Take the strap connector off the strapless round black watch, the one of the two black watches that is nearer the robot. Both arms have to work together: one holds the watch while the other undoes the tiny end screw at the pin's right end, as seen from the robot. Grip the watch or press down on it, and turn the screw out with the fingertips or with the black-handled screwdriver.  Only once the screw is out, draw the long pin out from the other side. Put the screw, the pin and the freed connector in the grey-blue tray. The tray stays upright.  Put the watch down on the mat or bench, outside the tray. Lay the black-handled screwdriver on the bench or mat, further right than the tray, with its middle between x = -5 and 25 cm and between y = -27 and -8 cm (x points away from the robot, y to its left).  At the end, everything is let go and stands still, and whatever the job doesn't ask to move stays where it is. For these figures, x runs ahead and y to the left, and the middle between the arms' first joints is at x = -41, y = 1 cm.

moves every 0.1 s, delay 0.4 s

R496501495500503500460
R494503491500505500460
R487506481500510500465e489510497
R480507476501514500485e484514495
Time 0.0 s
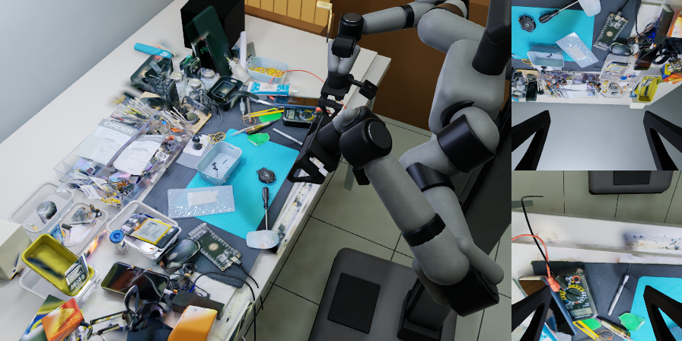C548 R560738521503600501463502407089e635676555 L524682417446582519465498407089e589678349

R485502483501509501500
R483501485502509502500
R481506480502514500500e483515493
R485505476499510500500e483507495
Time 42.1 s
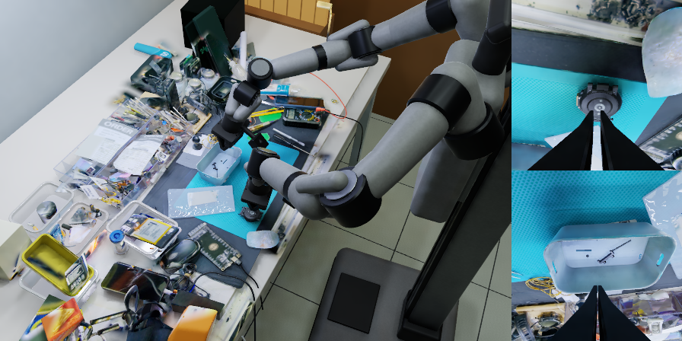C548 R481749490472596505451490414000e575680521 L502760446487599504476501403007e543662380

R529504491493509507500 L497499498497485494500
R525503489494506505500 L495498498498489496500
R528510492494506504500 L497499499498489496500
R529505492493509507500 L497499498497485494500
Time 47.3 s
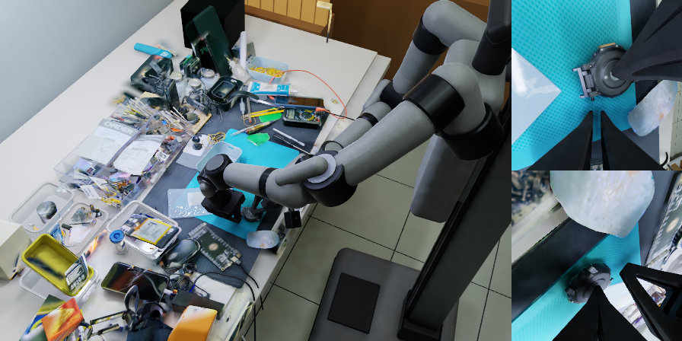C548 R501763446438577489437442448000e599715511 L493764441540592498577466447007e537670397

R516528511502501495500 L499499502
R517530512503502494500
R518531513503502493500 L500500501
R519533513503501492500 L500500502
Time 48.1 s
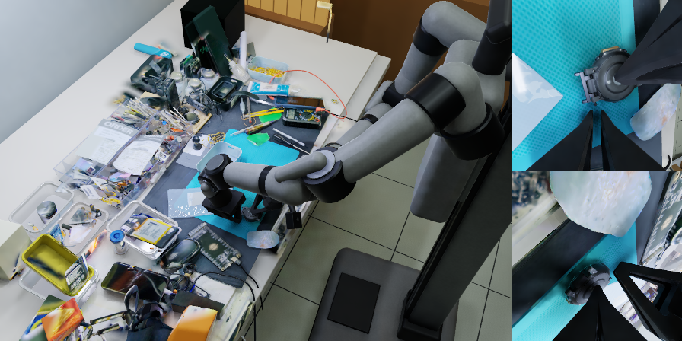C548 R501763446433574487441438449000e601716512 L493765441539592498577466447007e537669399

R521537514504501490500
R521537514504501490500
R521537514504501490500
R521537514504501490500
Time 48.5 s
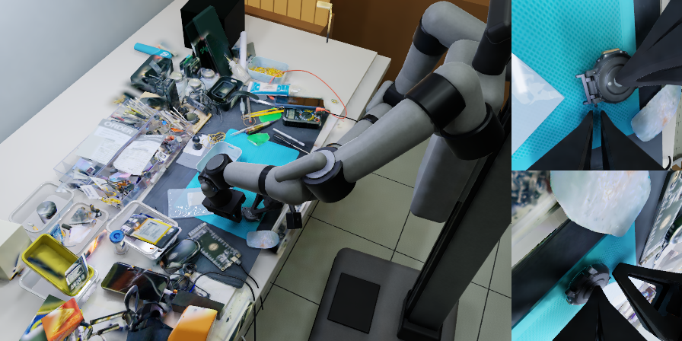C548 R501763446432573487442436449000e601716512 L493765442539592498577466446007e537669399

R521537514504501490500
R521537514504501490500
R521537514504501490500
R521537514504501490500
R521537514504501490500 L500500501
R521537514504501490500
R521537514504501490500 L500500502
R521537514504501490500 L501500503
R521537514504501490500 L501500504
R521537514504501490500 L501500504
R521537514504501490500 L501500504
R521537514504501490500 L501500504
R521537514504501490500 L501500504
R521537514504501490500 L501500505
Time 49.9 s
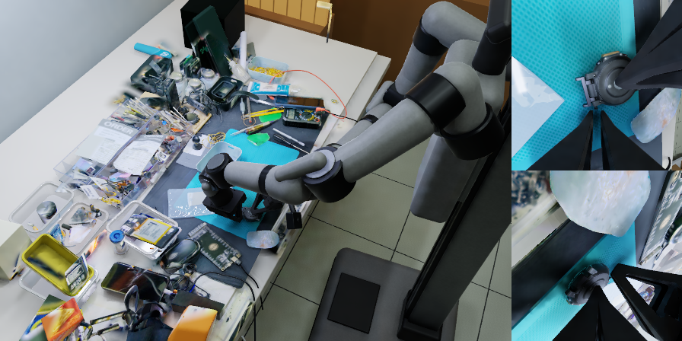C548 R501763446432572487442436449000e602716512 L493765442539592498577466447007e537669399

R521537514504501490500 L501500504e499496506
R521537514504501490500 L501500504e499496506
R521537514504501490500 L500500500
R521537514504501490500 L500500500
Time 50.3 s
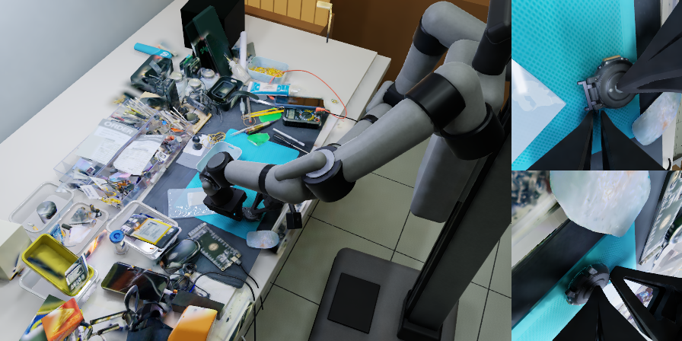C548 R501763446432572487442436449000e602716512 L493765443539592498577466447007e537669400

R521537514504501490500
R521537514504501490500
R521537514504501490500
R521537514504501490500 L501500502
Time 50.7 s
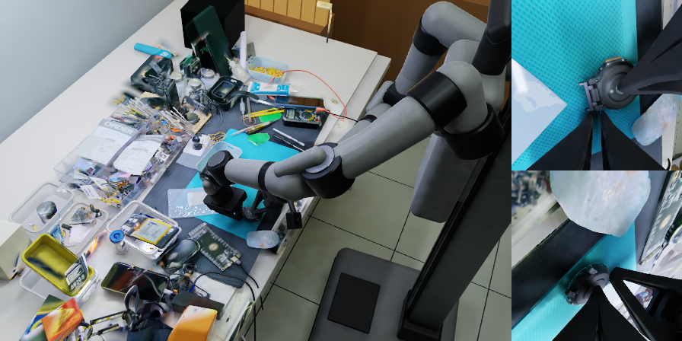C548 R501763446432572487442436449000e602716512 L493765443539592498578466447007e536668401

R521537514504501490500 L501500502500500500493
R521537514504501490500 L501500502500500500493
R521537514504501490500
R521537514504501490500
R521537514504501490500
R521537514504501490500
R521537514504501490500
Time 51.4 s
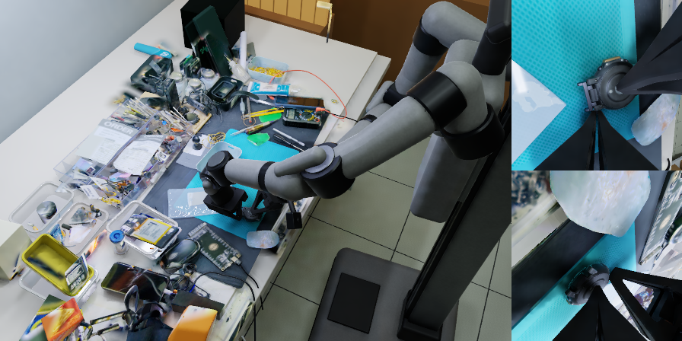C548 R501763446432572487442436449000e602716512 L494765443539592498578466447002e536668401

R521537514504501490500
R521537514504501490500
R521537514504501490500
R521537514504501490500
R521537514504501490500
R521537514504501490500
R521537514504501490500 L500500500498493501507
R521537514504501490500 L500500500496485502500
R521537514504501490500 L500499499496482502500
R521537514504501490500 L499498499497483502500
R521537514504501490500 L498499497498490502500
R521537514504501490500 L498499494498497502500
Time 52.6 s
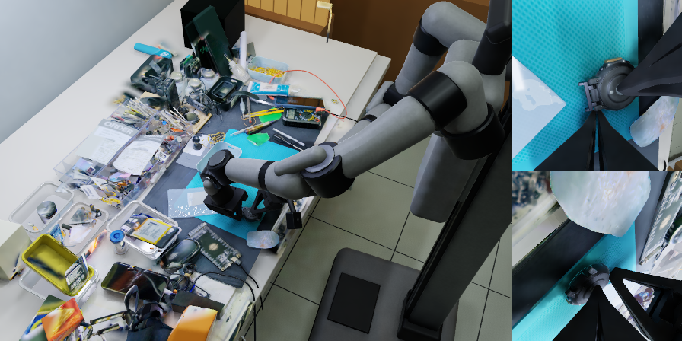C548 R501763446432572487442436449000e602716512 L494765443539592498581465453002e536668400

R521537514504501490500 L497499492
R521537514504502490500 L497499492
R521537514504501490500 L497499492499498500500
R521537514504501490500 L496499491498498501500
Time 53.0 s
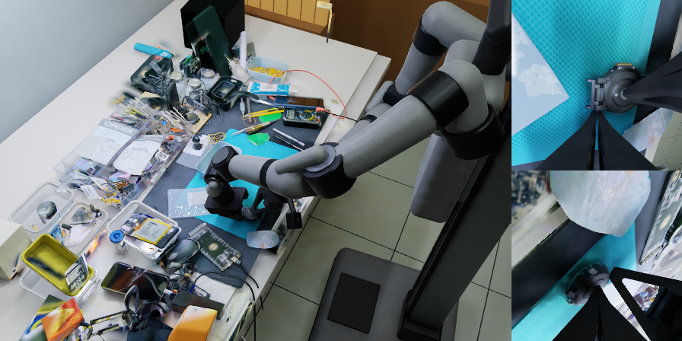C548 R501763446432572487442436449000e602716512 L494765443537593502589465470002e537667399

R521537514504501490500 L495499488498498501500
R521537514504501490500 L495499489
R521537514504502490500 L495499487
R521537514504501490500 L494498486
R521537514504501490500 L493498484
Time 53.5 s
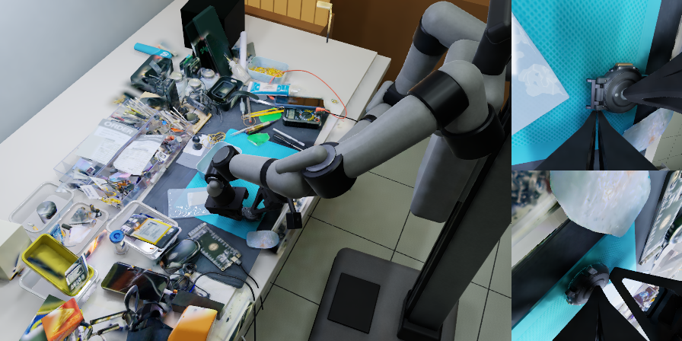C548 R501763446432572487442436449000e602716512 L494765443536593501589466470002e537667399

R521537514504502490500 L494499484
R521537514504501490500 L495499486
R521537514504501490500 L495499486
R521537514504502490500 L495499485
R521537514504502490500 L495499486
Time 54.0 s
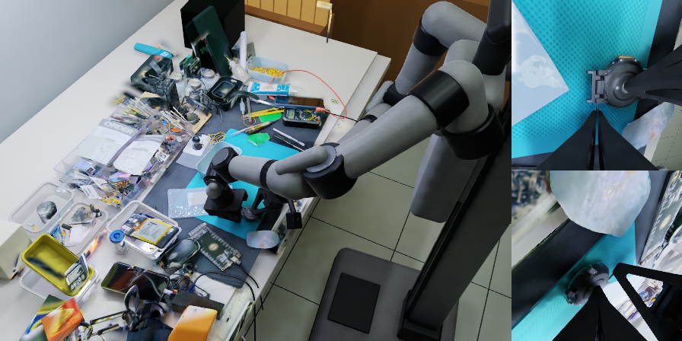C548 R501763446432572487442436449000e602716512 L493765441536593501589466471002e537666399

R521537514504501490500 L496499490
R521537514504501490500 L497499491
R521537514504501490500 L497498491
R521537514504502490500 L497498492
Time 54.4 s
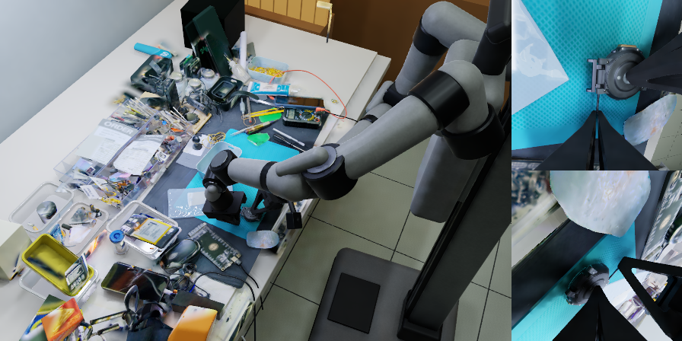C548 R501763446432572487442436449000e602716512 L492765439536593501590466471002e537666398

R521537514504502490500 L497499492
R521537514504501490500 L497499493
R521537514504501490500 L498499495
R521537514504501490500 L499499497
R521537514504501490500 L500500500
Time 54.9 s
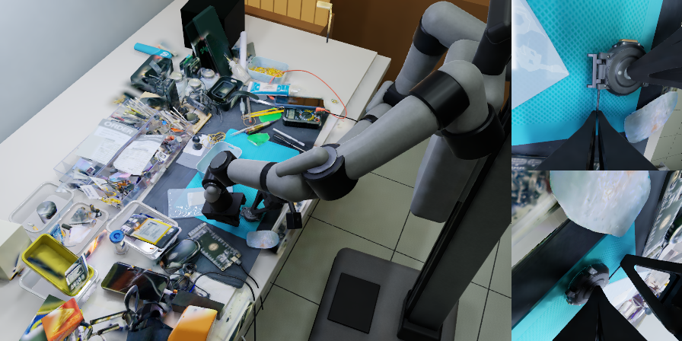C548 R501763446432572487442436449000e602716512 L492765438536593501590466472002e537666398

R521537514504502490500 L501500502
R521537514504502490500
R521537514504501490500 L501500502
R521537514504501490500
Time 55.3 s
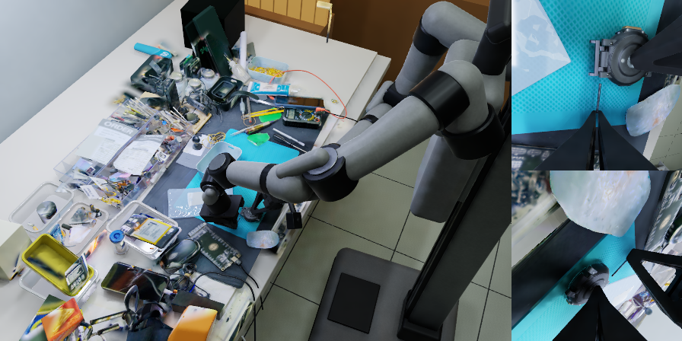C548 R501763446432572487442436449000e601716512 L491765436535594500590466473002e537666397

R517530512504501490500
R513523510504501490500
R510509510504502490500
R507495510504502492500
R505491508503501495500
R509484512 L499494500
R514477519 L497487501
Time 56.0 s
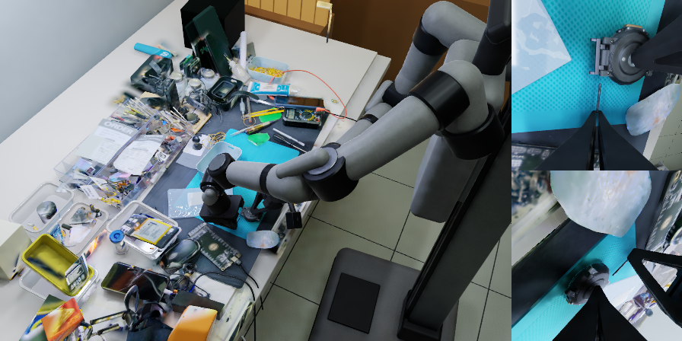C548 R501763447434574488440439449000e601715512 L491765436535594500590466473002e537666397

R515480523 L497485502
R518489528 L495481505500501501500
R521492531 L495478507501501502500
R522493534 L494474510501502503500
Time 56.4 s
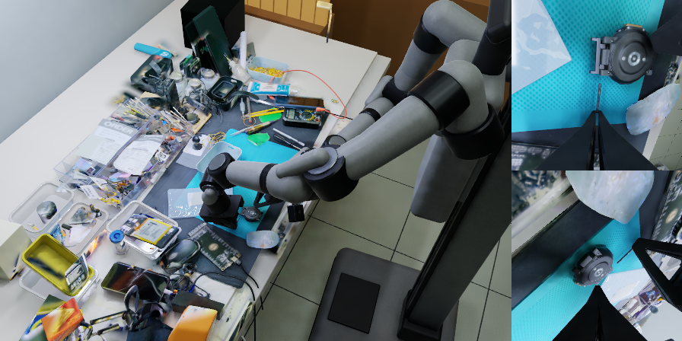C548 R504758450438578490437443448000e601714516 L491764436535594500590466473002e537665397

R514496525 L496483505
R513495525 L496490510501503503500
R518492527 L497492516503504506500
R520489534 L496490524504506508500
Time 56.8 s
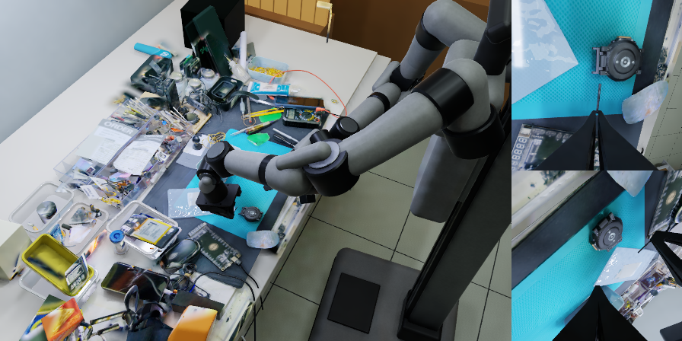C548 R510752459438578490437443447000e607709526 L488756440533595501590469470002e537661397

R514495524 L495492517503504506500
R514494523 L494493517503505507500
R517491526 L493494525505507510500
R519490531 L494492530505508511500
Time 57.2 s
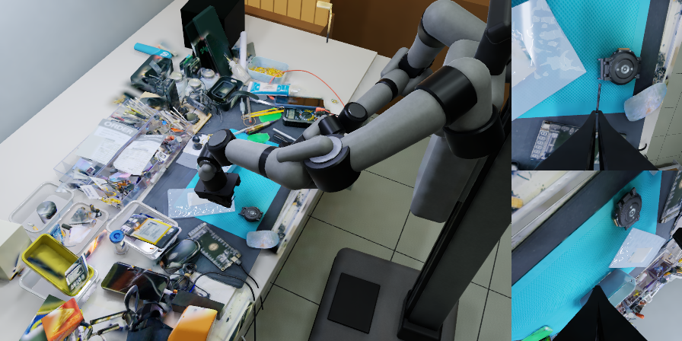C548 R516749469439578490436444448000e614704534 L487751445528596502590475465002e537658396

R516495525 L494491533505509511500
R513495517 L493491536506510512500
R508496512 L496493530505509510500
R504497506e497482508 L496496531505508509500
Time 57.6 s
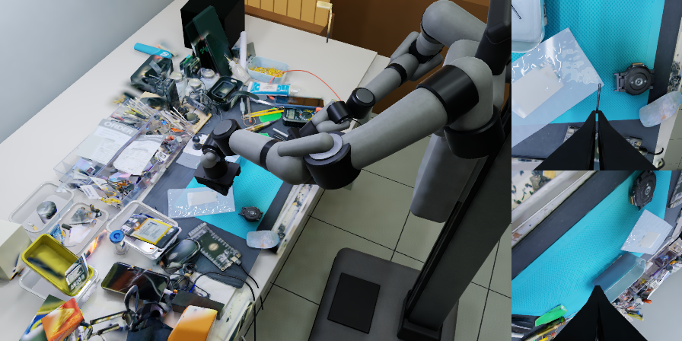C548 R522745479439578491436444448000e620697542 L484748452517598506590487458002e537657397

R502499502e493484506 L493498534505507509500
R500498503 L495499532504506507500
R499500505 L495509530503504505500
R502501503 L493518529502502503500
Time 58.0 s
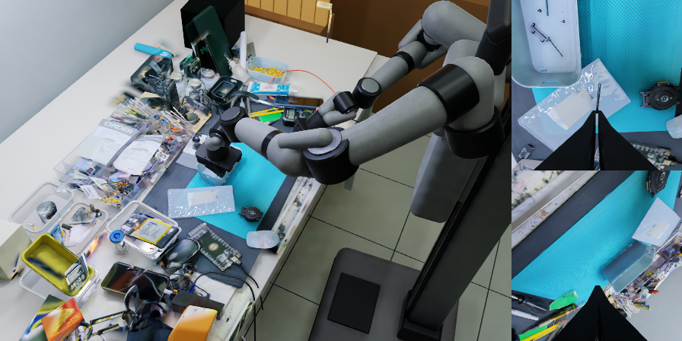C548 R526744485439579491436444448000e625690546 L481745464503599511585503448002e536657400

R502501503e495490503 L496522528
R501501502e494488503 L501523523e500524520
R499499502 L500523515e501521514
L501524507
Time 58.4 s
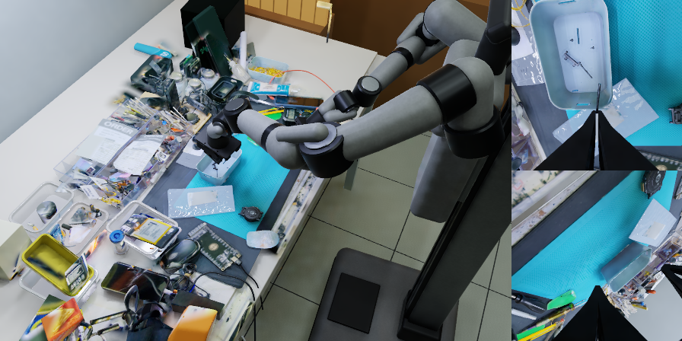C548 R526743485439578490437444447000e623687548 L478746476495599515581513443002e535660406

L501522503
L501515506
Re493489502 L500508507
Re492488502 L500507505
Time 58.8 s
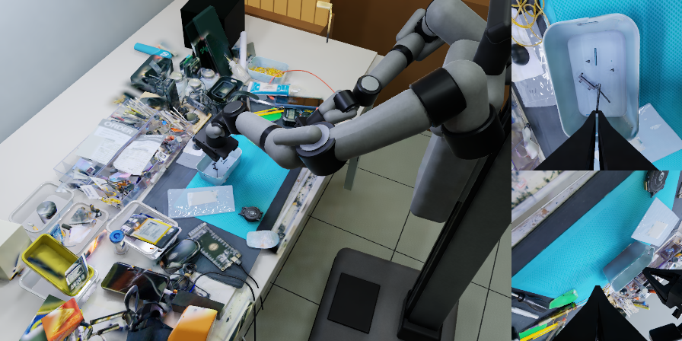C548 R526743486439579491436444447000e622684548 L476754483494598517580515442002e535667414

R498499501 L499507503
R498498500 L500508502
L500507502
L500506503
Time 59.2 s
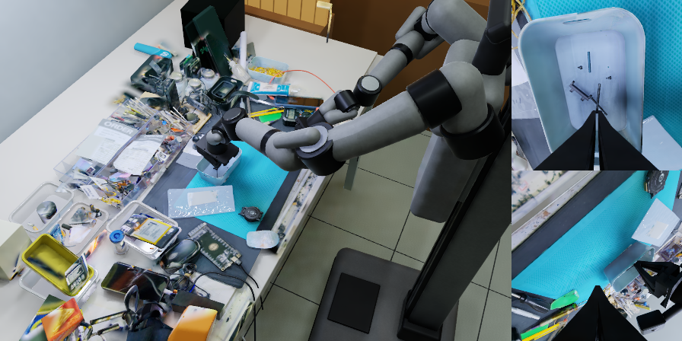C548 R527744485440579491435445447000e621683549 L477759484495599516580513442002e535671417

Re493490501 L500506503
Re493489501 L500506503
R498499502 L500505502
R498499501 L500503502
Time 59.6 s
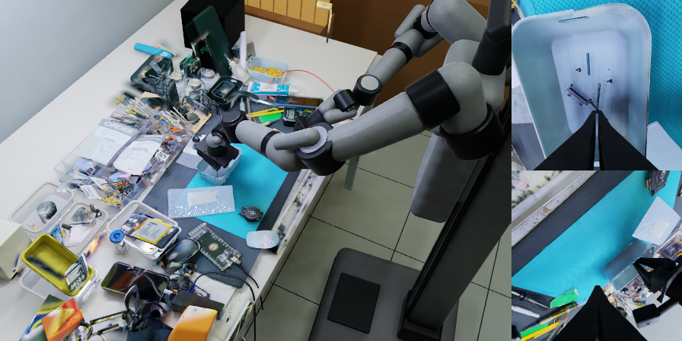C548 R526743486439579491436444447000e620681549 L477762484495599516580513442002e536672418

L500501502
hold
hold
hold
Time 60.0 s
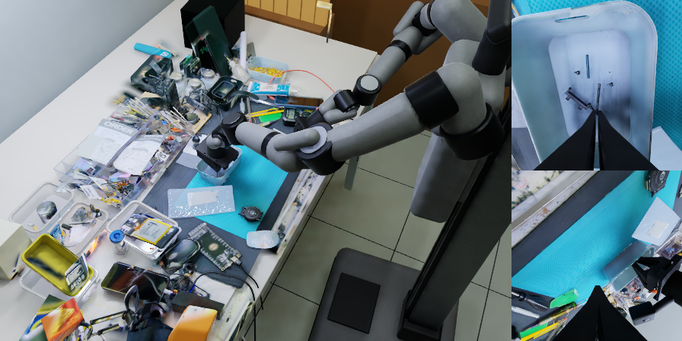C548 R526743486439579491436444447000e619679549 L477764484495599516580513442002e536673419

hold
hold
hold
hold
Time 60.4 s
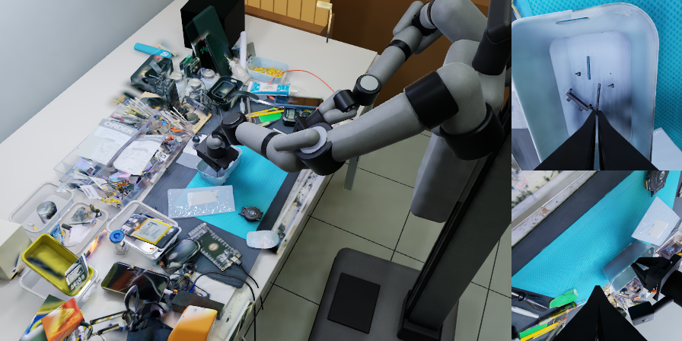C548 R526743486439579491436444447000e619679549 L477764485495599516580514442002e536673419

L500500500500501501514
L500500500500500501508
hold
hold
hold
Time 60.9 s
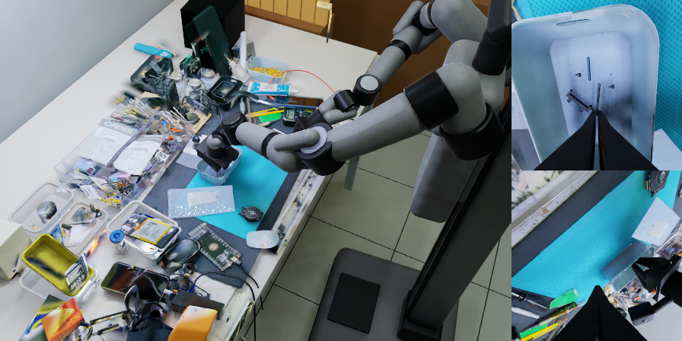C548 R526743486439579491436444447000e618679549 L476764485495598516580514442004e536673419

hold
hold
L500492499500501500500
L499484499500503500500
